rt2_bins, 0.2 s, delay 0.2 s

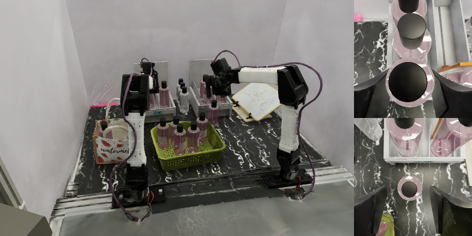R 435 -111 192, 81 0 -59, 0 -100 1, 67. L 553 226 184, 90 1 -44, 2 -100 1, 52. Camera -653 264 776, 83 -14 -54, -16 -99 0

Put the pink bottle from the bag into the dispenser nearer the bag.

0 128 128 128 128 128 128 67 128 128 128 128 129 128 225
